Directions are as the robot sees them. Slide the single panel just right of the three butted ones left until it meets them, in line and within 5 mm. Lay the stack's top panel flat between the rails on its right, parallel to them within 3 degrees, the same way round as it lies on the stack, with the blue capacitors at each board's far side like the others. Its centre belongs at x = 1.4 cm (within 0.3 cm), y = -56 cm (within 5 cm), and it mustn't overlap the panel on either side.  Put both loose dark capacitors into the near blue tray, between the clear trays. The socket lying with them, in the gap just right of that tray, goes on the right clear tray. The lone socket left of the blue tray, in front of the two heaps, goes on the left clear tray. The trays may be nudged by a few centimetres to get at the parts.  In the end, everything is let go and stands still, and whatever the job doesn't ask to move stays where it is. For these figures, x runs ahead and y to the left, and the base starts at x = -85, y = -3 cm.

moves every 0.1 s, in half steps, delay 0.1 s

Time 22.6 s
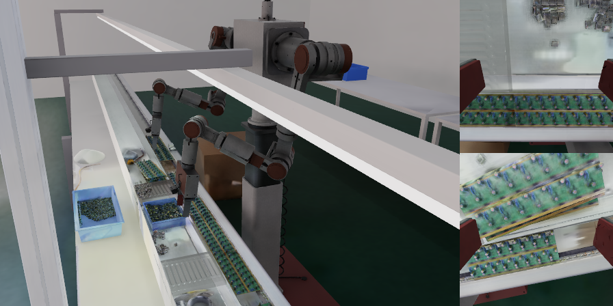C520 R402680772487599497495502600084e483634797 L456679593486599496467499594084e541637592 E500547

R541534538496566494490
R543536538497568492488
R543538538497568490491
R543536538497566492489
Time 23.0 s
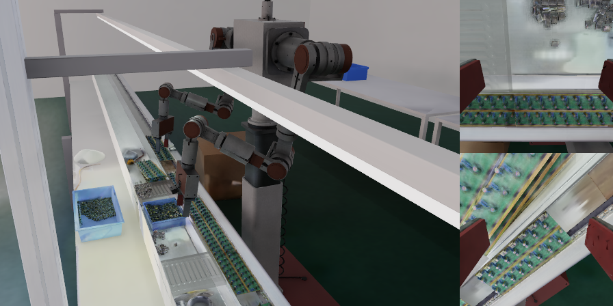C520 R410687781491600500546504589070e492637791 L456679593486599496467499594084e541637592 E500547

R541534538497566492492
R538538534497568492490
R533538530497568492491
R527548524498552495489
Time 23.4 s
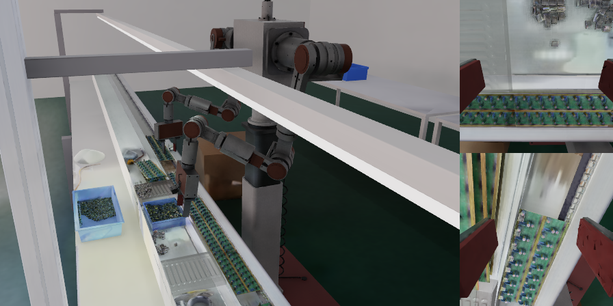C520 R418695789497600500584502554057e498638783 L456679593486599496467499594084e541637592 E500547

R521556519499538497492
R510570508499518497493
R500582500499502497494
R493566495
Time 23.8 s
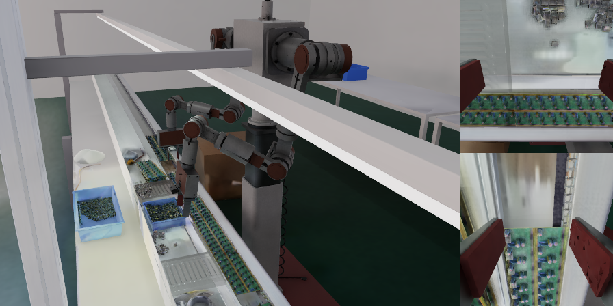C520 R421708792500600500594500534046e500639778 L456679593486599496467499594084e541637592 E500547

R490544494
R491522496
R498506499
hold
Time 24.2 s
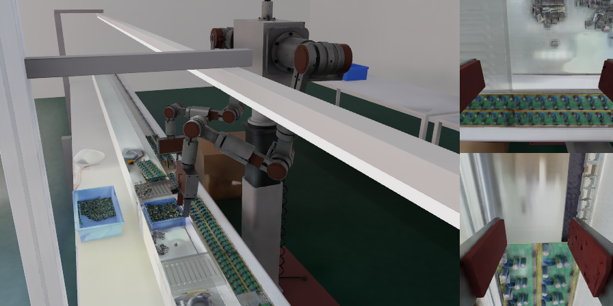C520 R420717792501600499594500534045e499639777 L456679593486599496467499594084e541637592 E500547

hold
R500520500
R500540500
R503538493
R506528485
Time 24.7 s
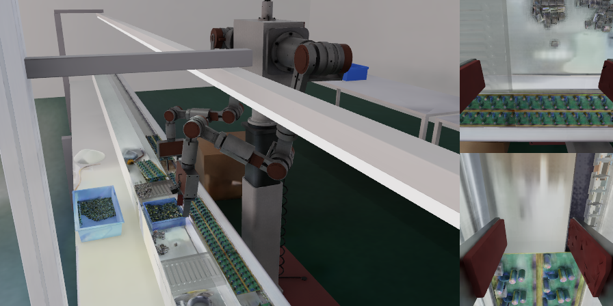C520 R420722792500600500594500534045e499639776 L456679593486599496467499594084e541637592 E500547

R511514478
R513504477501500503500
R516502463
R522502449
